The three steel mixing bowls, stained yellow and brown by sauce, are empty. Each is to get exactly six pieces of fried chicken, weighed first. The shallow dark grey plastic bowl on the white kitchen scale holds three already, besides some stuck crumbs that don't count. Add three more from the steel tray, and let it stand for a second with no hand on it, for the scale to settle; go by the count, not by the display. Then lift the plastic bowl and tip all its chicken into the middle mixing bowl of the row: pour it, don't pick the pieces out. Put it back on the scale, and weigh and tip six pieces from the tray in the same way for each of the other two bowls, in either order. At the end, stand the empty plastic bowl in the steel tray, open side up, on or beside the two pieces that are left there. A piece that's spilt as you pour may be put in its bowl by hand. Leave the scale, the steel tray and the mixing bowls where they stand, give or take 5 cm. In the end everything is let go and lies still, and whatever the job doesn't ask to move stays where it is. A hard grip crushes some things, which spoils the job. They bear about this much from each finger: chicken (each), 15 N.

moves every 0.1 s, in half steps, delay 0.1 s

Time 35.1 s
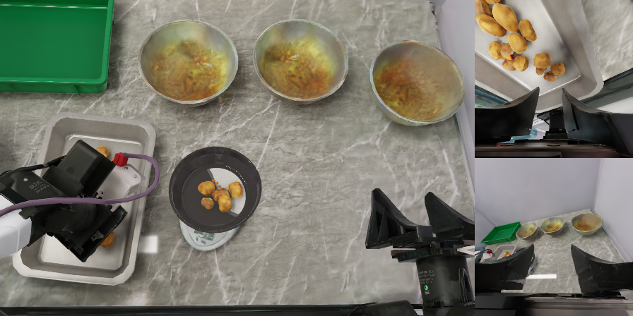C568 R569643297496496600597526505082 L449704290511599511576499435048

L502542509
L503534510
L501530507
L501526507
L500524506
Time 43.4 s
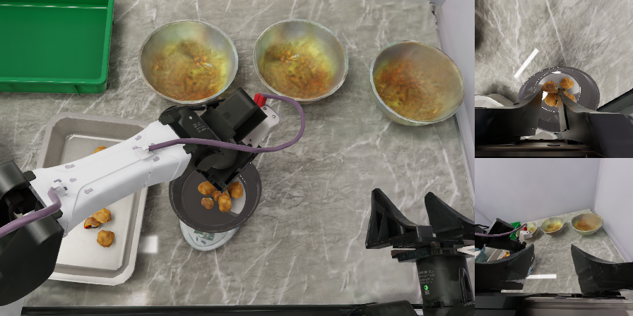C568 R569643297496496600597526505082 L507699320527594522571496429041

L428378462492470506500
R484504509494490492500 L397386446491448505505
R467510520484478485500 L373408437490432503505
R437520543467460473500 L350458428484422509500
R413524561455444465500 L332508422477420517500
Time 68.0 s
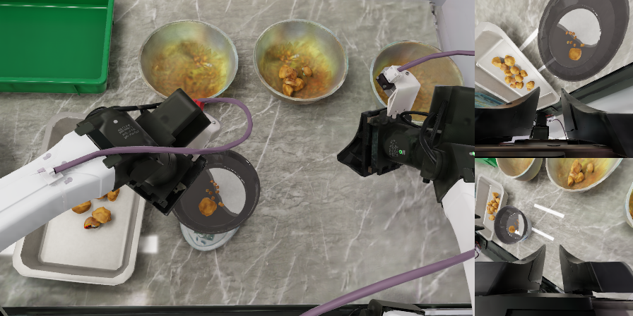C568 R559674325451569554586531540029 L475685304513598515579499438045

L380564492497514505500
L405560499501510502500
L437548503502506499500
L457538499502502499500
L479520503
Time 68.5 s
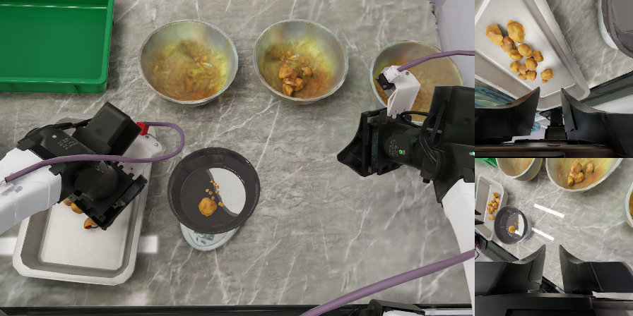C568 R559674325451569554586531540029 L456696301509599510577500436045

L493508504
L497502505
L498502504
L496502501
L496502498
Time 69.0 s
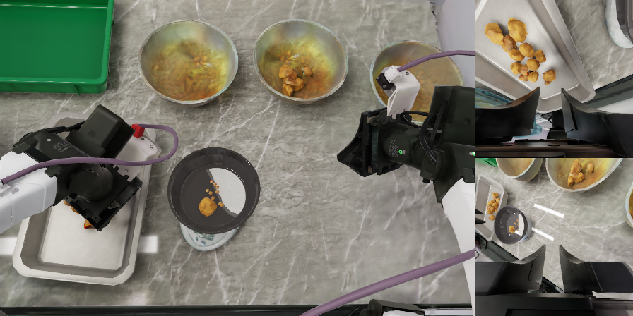C568 R559674325451569554586531540029 L455698302509599511576500435045

L496502498
hold
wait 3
L498510504
L498518510503502497500
L498530510
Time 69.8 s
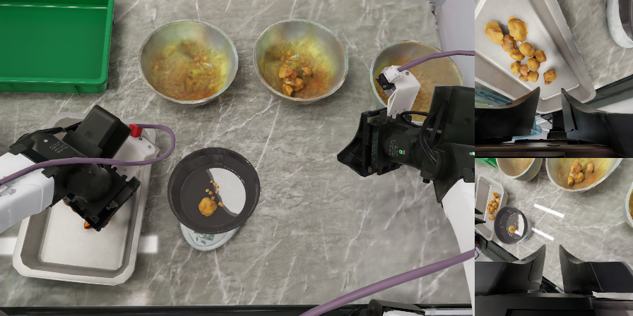C568 R559674325451569554586531540029 L454698302510599512577500436045

L499540508
L504540507
L505542506500500500500
L504540505
L501538502
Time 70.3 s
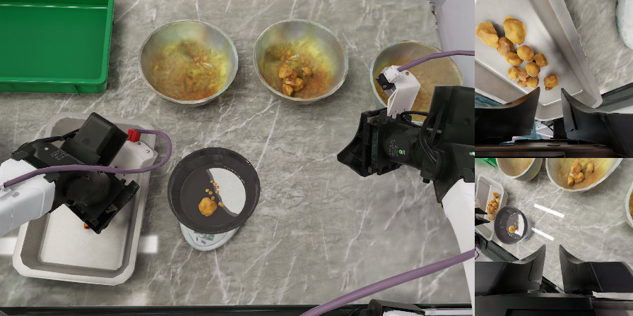C568 R559674325451569554586531540029 L454705302512598513576500435045

L500532500
L501526502
L501524502497500503500
L501524502
L499524498495500504500
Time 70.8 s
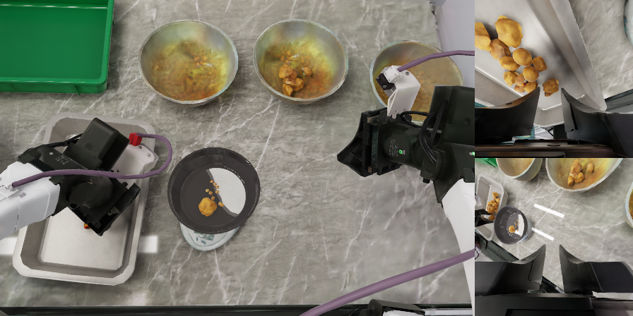C568 R559674325451569554586531540029 L454708302512598514576500435045

L499522496494500505500
L498518494495500504495
L497516497495500504495
L497514497495500504495
L499512498495500504495
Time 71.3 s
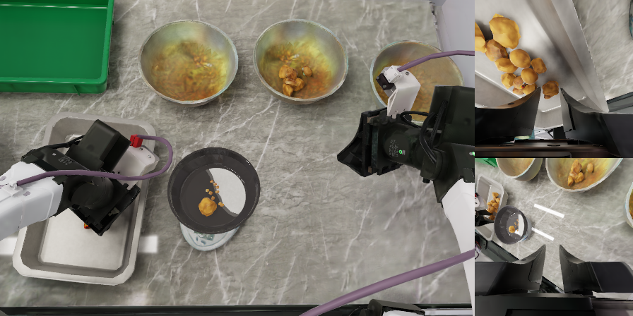C568 R559674325451569554586531540029 L454709302512598513576500435041

L499512498495500504495
L499510498497500503495
L500504500498500501495
L501500502500500500495
L501498502500500500495
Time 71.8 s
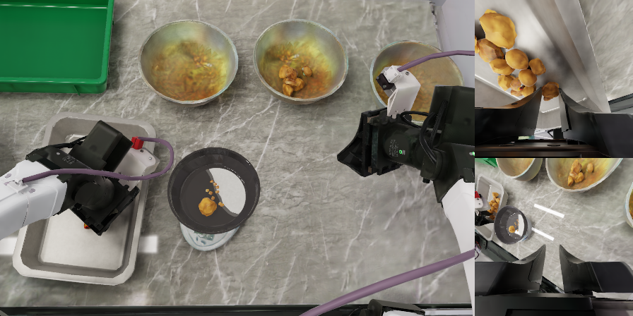C568 R559674325451569554586531540029 L453711302510599511576499435034

L501498502500500500495
L501498502500500500495
L501498502500500500508
L497486497498500501500
L494472490495500504500
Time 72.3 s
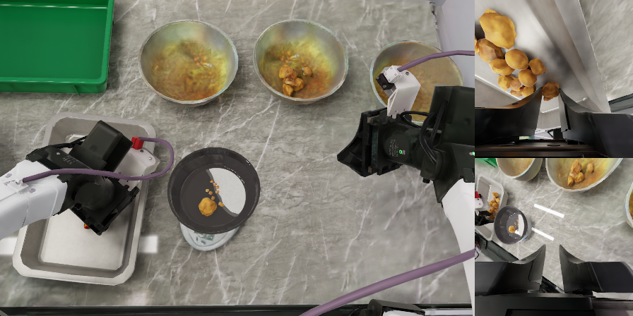C568 R559674325451569554586531540029 L453711302510599511576499435033

L494450490495500504500
L495432491
L501418502502500499500
L505412509507500496500
L504434505506500498500
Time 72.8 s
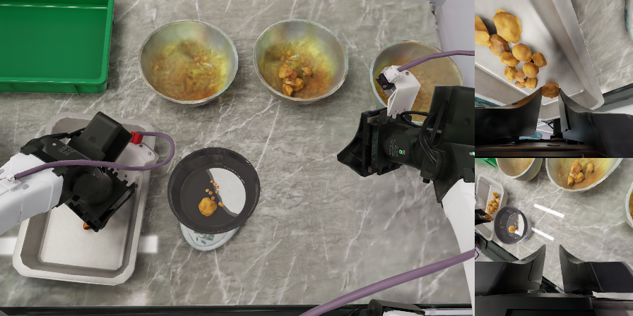C568 R559674325451569554586531540029 L453702302510599510576499435033

L500458497
L495478491
L496484493
L499482496
L502484499
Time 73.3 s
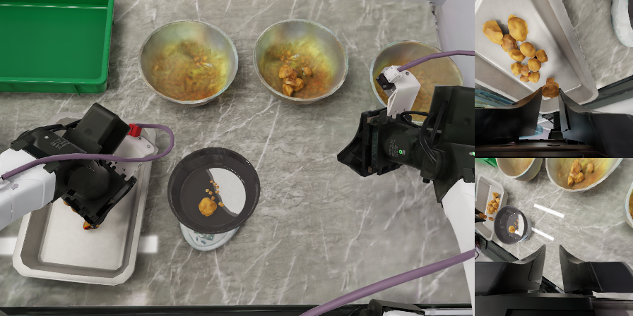C568 R559674325451569554586531540029 L453699302509599510576499435033

L501486502
L503490503
hold
hold
hold
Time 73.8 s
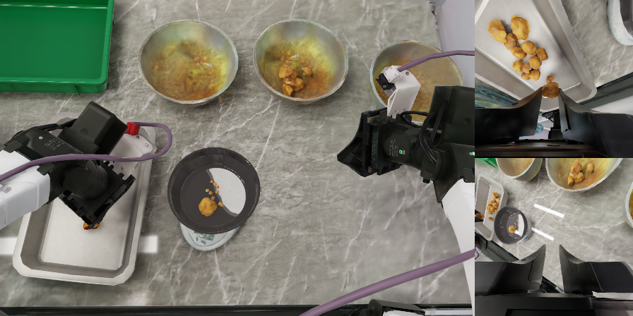C568 R559674325451569554586531540029 L453697302510599511576499435033

hold
L513486497497496500500
L526468494494494502500
L571442500497494500500
L603430504
L634442509499498498500
L645458510500498497500
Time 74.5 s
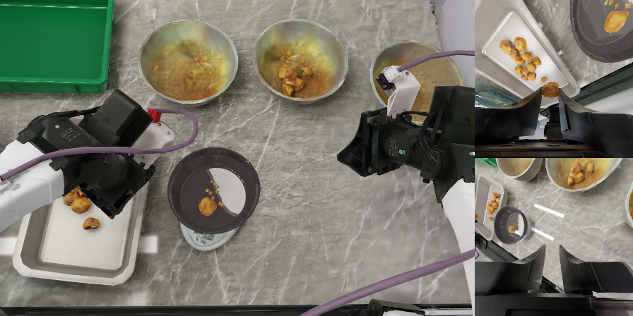C568 R559674325451569554586531540029 L469684305514598515575499433033

L649480512502500496500
L655490515503500495500
L654514521505502493500
L651532524506502492500
L617568521505500493500
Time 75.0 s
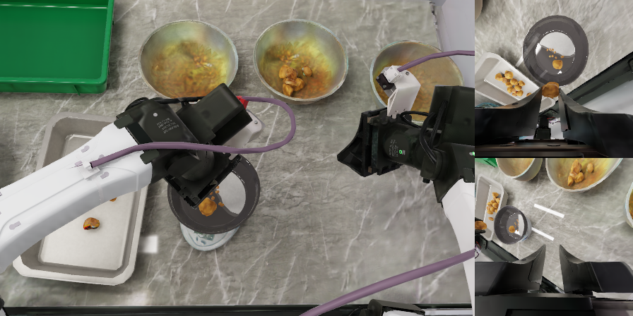C568 R559674325451569554586531540029 L498679307521596518570498429033

L592590522505500493500
L555596519505498496500
L534596516
L512588508500496503500
L503578503498496504500
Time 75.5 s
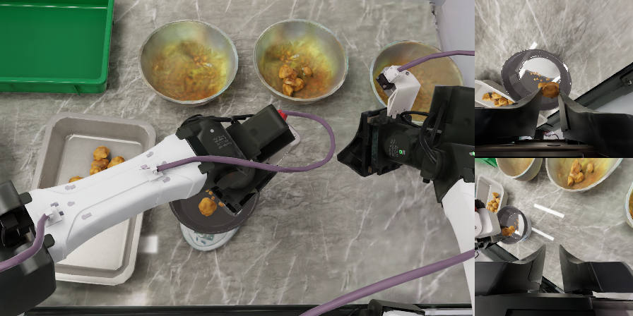C568 R559674325451569554586531540029 L512692308524595519569497428033

L501558504
L500546503
L500538503
L498536501
L496532501
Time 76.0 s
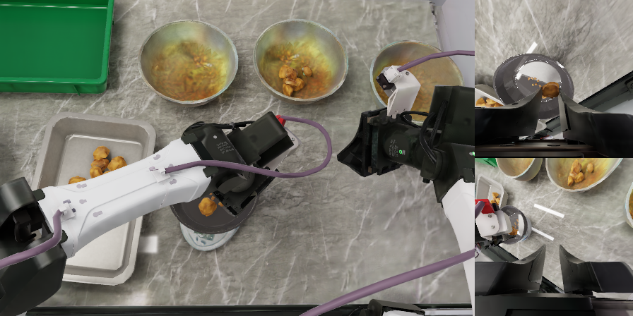C568 R559674325451569554586531540029 L513696309523595519570497428033

L497522500
L498508501
hold
hold
L499496498
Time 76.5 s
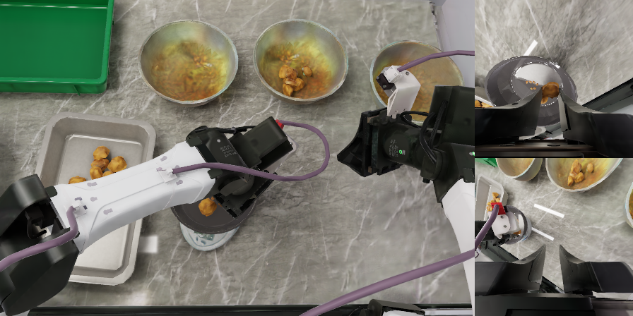C568 R559674325451569554586531540029 L512699309522596519570498429033

L497496497
L499496498
L499498498
L499496498
L499496498
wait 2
L485472492497502505514
L471448485494504508513
L442406484495514507510
L423366487500522503500
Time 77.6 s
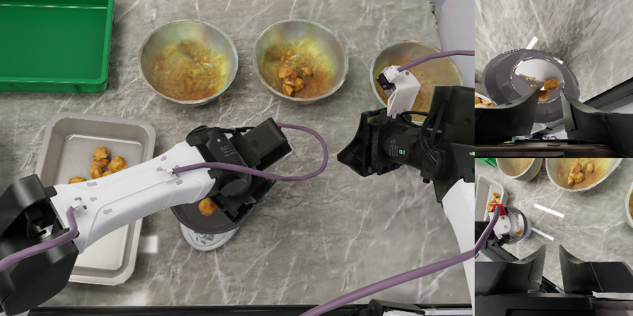C568 R559674325451569554586531540029 L510699307518597516570499429046

L386378486502536499500
L355408490502544499500
L328464480498550504495
L316508472493554514495
L326538472492552512495
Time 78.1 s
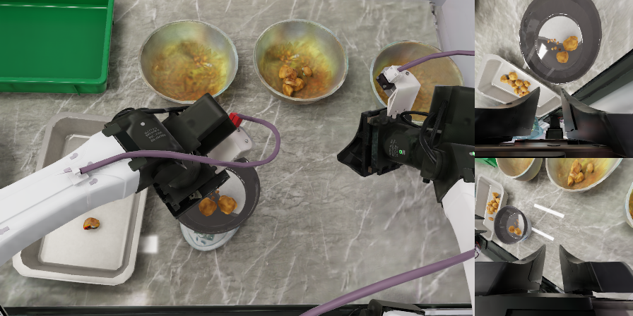C568 R559674325451569554586531540029 L486683305518597514558501418043

L337546475495548507495
L363556480498536501495
L387560488502526496495
L428552493502518493500
L452542496499512493500
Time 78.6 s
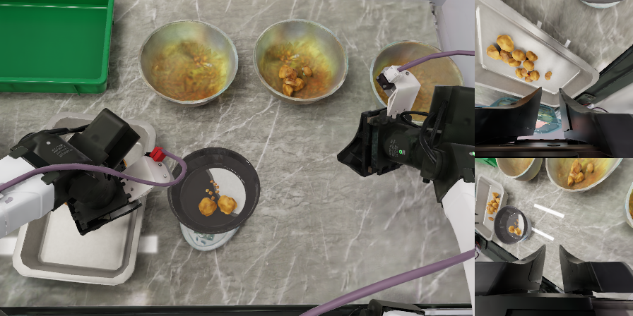C568 R559674325451569554586531540029 L453694298511599506545500410036

L483520501501510492500
L500506506502508490500
L508498506504508492500
L510498505502506493500
L507498502502506493500
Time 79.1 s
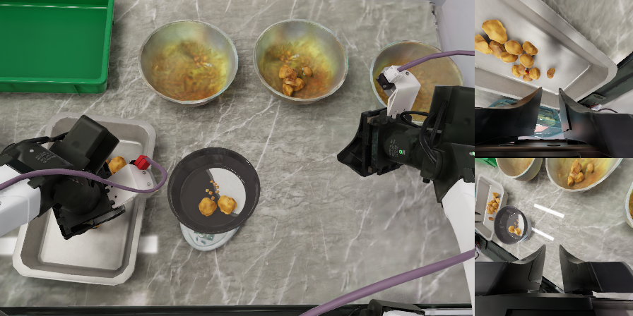C568 R559674325451569554586531540029 L448698298512599505542500409035

L506498500499504493500
L506498500500504494500
hold
hold
hold
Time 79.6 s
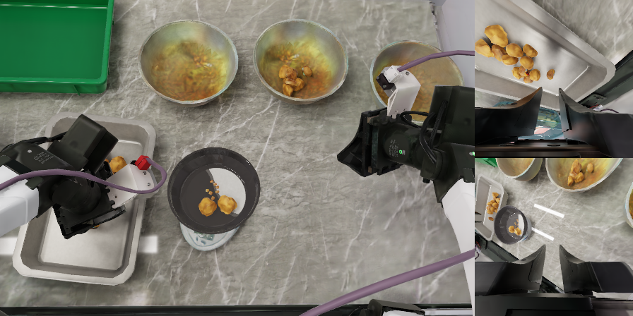C568 R559674325451569554586531540029 L449698298514599505540499409035

hold
hold
hold
L501512504502514499500
L503524510503530497500
L503540510503528497500
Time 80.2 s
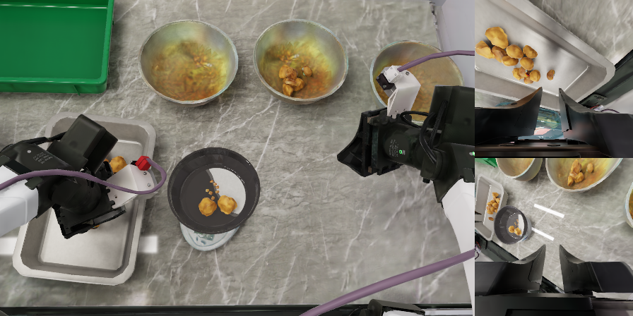C568 R559674325451569554586531540029 L449699298515599505538499407035

L503552510502522499500
L502554506500512500500
L503552503498506501500
L503542503
L503534503
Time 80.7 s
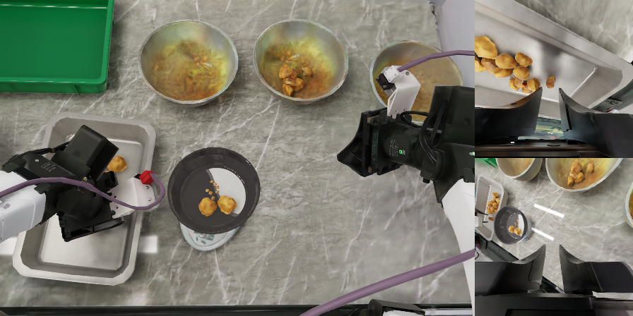C568 R559674325451569554586531540029 L449706298516599505528500404035

L503528503498502501500
L501526502
L500524500
L499524498
L499522496494500502500
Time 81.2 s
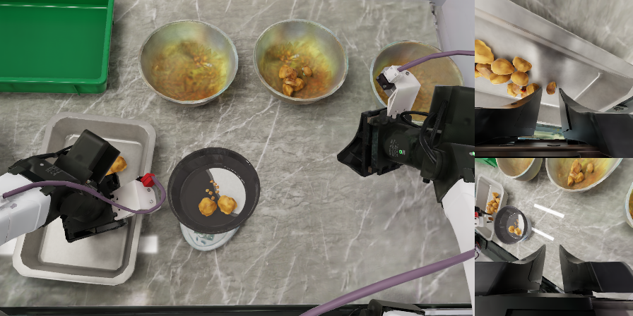C568 R559674325451569554586531540029 L449710299517598506528501404035

L499520496494500502500
L499518496494500502495
L498514494495500504495
L498514494495500504495
L497514497495500504495
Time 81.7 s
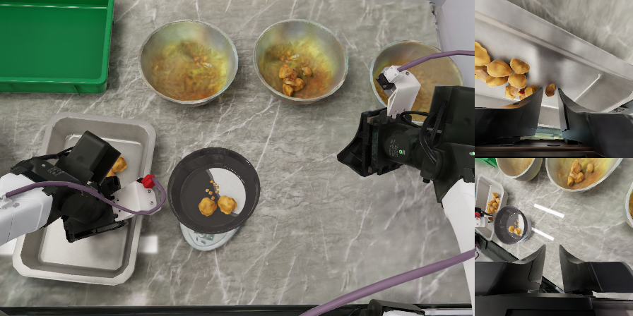C568 R559674325451569554586531540029 L449711298517598505527500404031

L496514498495500504495
L496514498497500505495
L494514500497500505495
L494514500497500505495
L494514500498500504495
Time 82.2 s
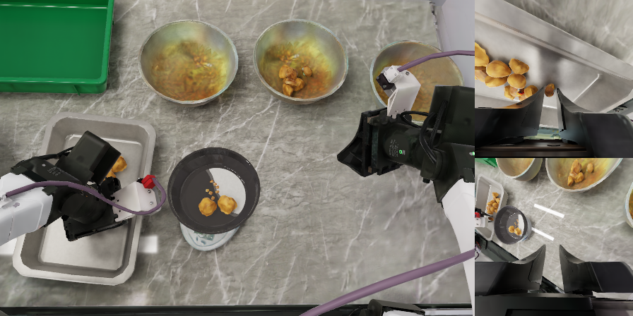C568 R559674325451569554586531540029 L450711298518598504527499404024

L494514500498500504495
L494514500497500505495
L494514500497500505495
L494514500497500505495
L494514500498500504495
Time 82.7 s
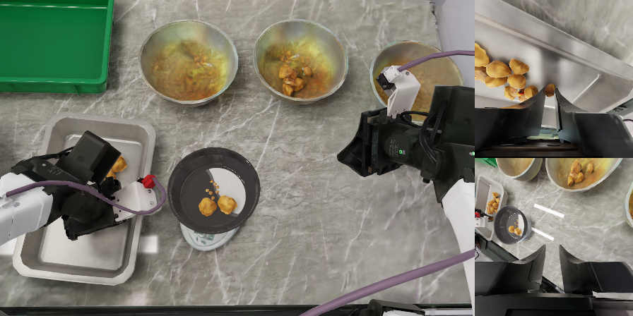C568 R559674325451569554586531540029 L450711298518598504527499404018

L494514500498500504495
L494514500498500504495
L494514500498500504495
L494514500498500504508
L491500492495500507500
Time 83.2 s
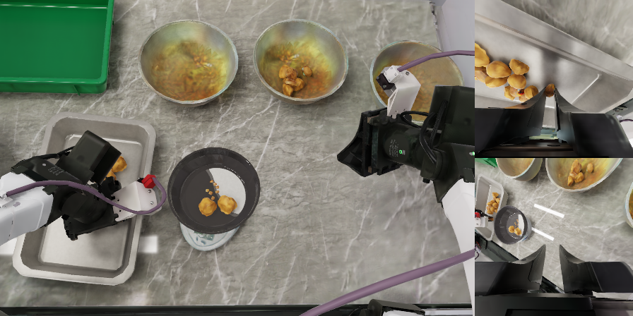C568 R559674325451569554586531540029 L450711298518598504527499404015

L488488486492500509500
L487466485492500509500
L487444485492500509500
L496426498498500504500
L504412515507500499500
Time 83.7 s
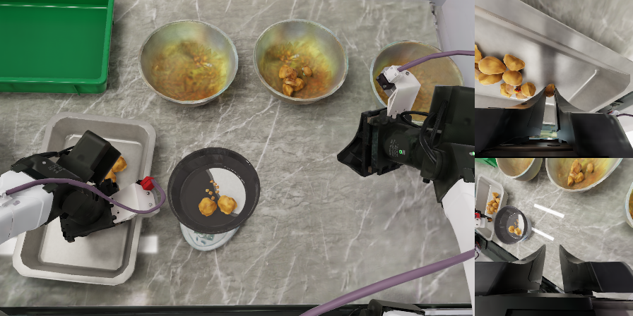C568 R559674325451569554586531540029 L448708296514599499528495404015

L506426513509500498500
L504444507506500498500
L499464498
L497472497
L500472503
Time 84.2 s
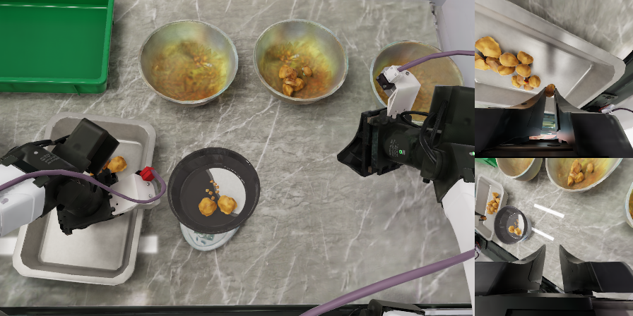C568 R559674325451569554586531540029 L449702298516599502528497404015

L501472504
L502474506
L501480504
L500490500
hold
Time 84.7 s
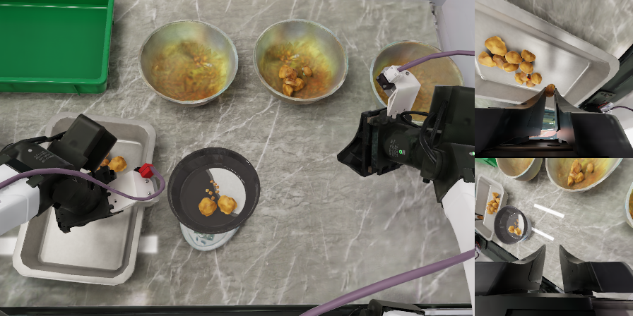C568 R559674325451569554586531540029 L449699298517599503527499404015

hold
hold
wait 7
L511484501498496501500
L521468500495492504500
L558436516496486501500
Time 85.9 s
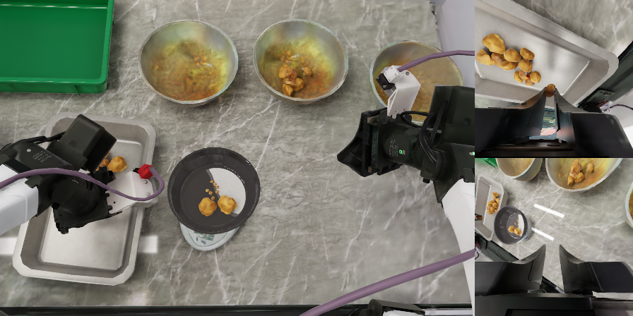C568 R559674325451569554586531540029 L450697299516599504528499404015

L589418524496480501500
L618424537497472497500
L630436539498464494500
L637462544498456491500
L643476551501452489500
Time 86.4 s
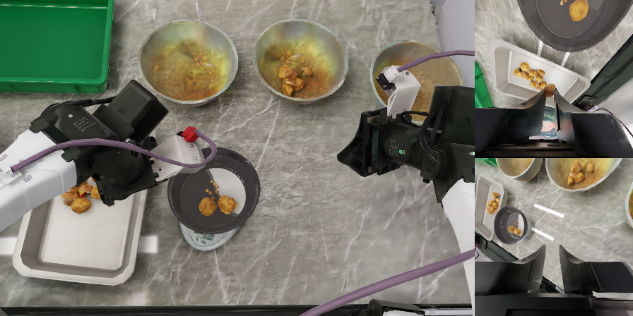C568 R559674325451569554586531540029 L471682308521597509535502406015

L640506554502456487500
L638530554504460486500
L604562543504470489500
L581582536505478490500
L548584525503486495500
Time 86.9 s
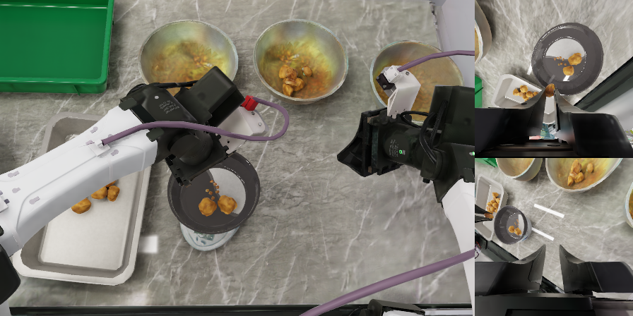C568 R559674325451569554586531540029 L497687316524596515552500415015

L529584515502490496500
L511576504498494501500
L503566497497496503500
L503546500
L503532500
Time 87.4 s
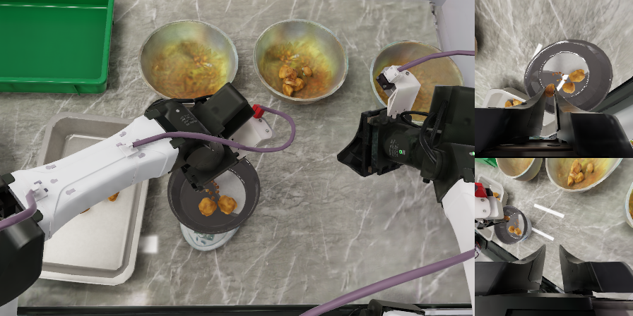C568 R559674325451569554586531540029 L500696318525596516554500416015

L503526500
L499526498
L497526497
L497524497497496503500
L499516498
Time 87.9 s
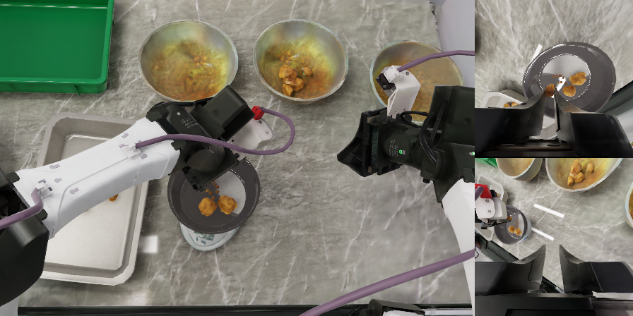C568 R559674325451569554586531540029 L500698318525596516555500416015

L500506500
hold
hold
hold
L499496498
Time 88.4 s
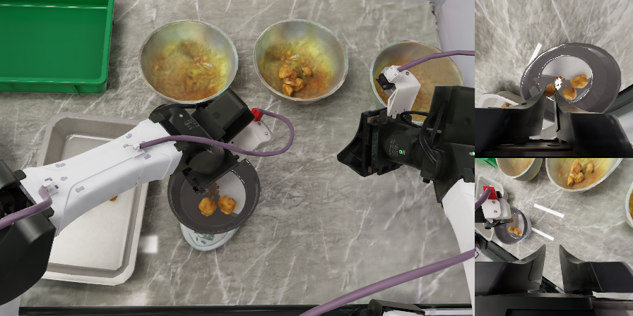C568 R559674325451569554586531540029 L500700318524596516556500417015

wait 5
L492476491497498505514
L484454485494494508513
L474416488492468506510
L472378498496442501500
L464386504499414496514
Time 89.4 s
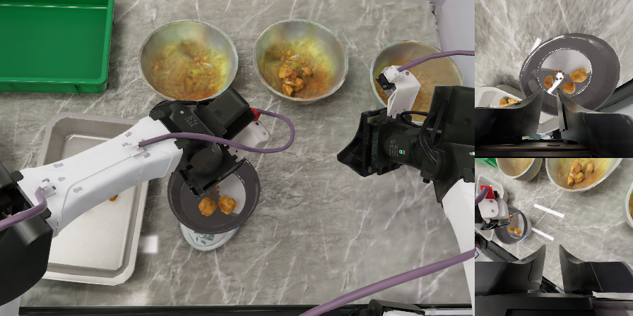C568 R559674325451569554586531540029 L498696316519597514561499421028

L453404503500398494514
L439436502498388494510
L434462506495384497500
L433482502493382498500
L432494497493384501500
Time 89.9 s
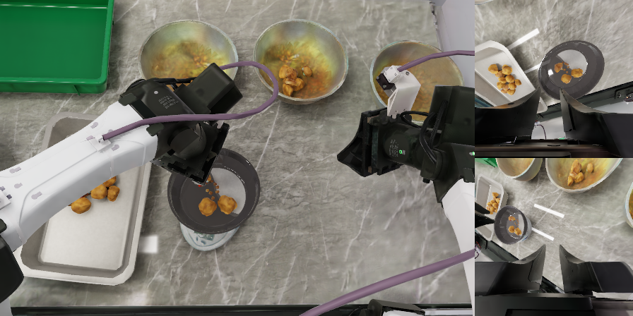C568 R559674325451569554586531540029 L492684317512597521594496465042

L431498496493384501500
L429496497494384500500
L426500500496384498500
L422504501496384498500
L412516501496388498500
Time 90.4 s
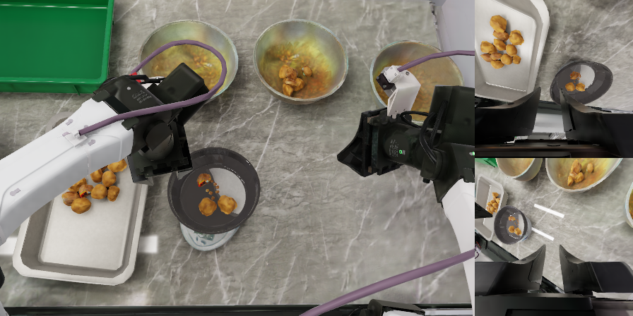C568 R559674325451569554586531540029 L481687316497598518595497531042

L402526502496392498500
L395538500497414500500
L396546501501434502500
L419538501503460500500
L440530501504476502500
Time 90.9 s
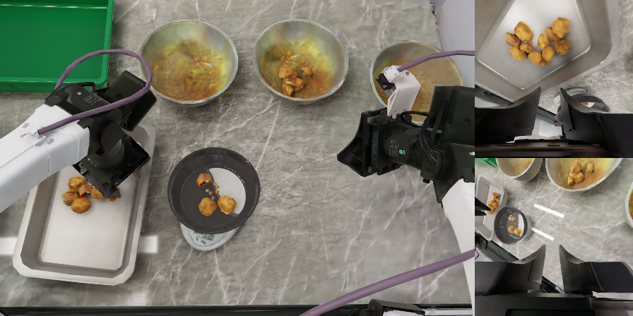C568 R559674325451569554586531540029 L462696314488599507565503576042

L468510506506488500500
L484498509506494500500
L489490509506496500500
L490490506
L488490505
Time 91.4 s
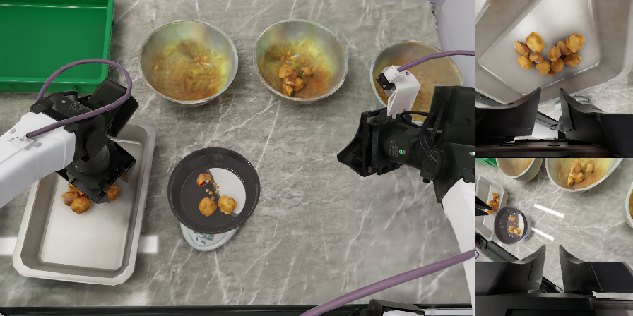C568 R559674325451569554586531540029 L458700313487599507560502580042

L488490505
L488490505
L491494502
L494498500
hold
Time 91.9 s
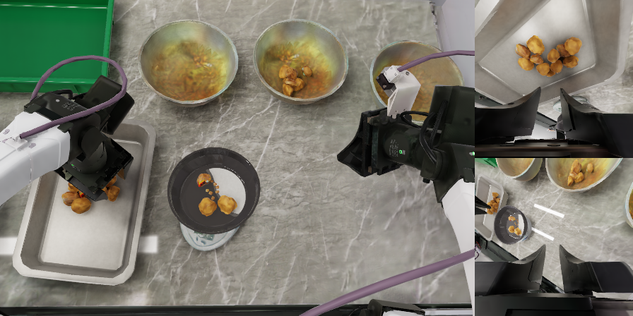C568 R559674325451569554586531540029 L457698314487599509559500581042

hold
hold
L496504508513496515500
L493510514526490530500
L499530511527492532500
L507550505525494529500
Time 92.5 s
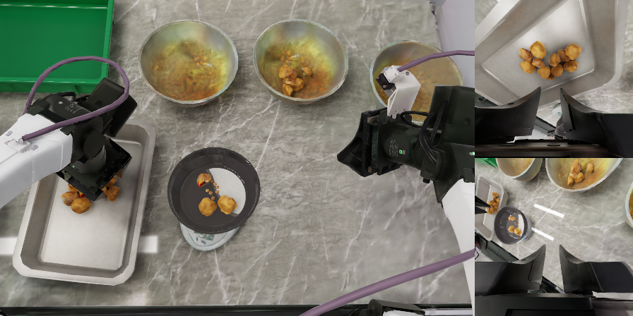C568 R559674325451569554586531540029 L456699315477596515557501582042

L504554505516496518500
L501554504508498509500
L501548504502500506500
L503544500
L503538500
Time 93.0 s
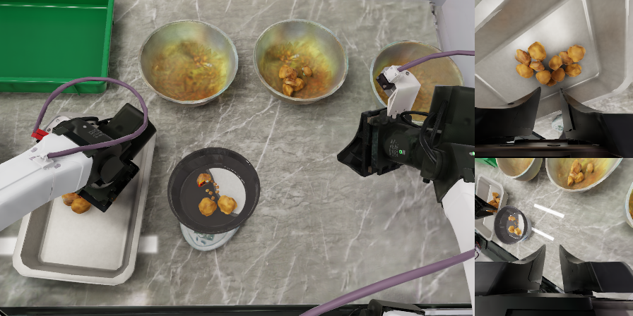C568 R559674325451569554586531540029 L456705314471594520556499583042

L503536500
L503534497497502505500
L502534496497502505500
L500532494494502505500
L499530493494502505500
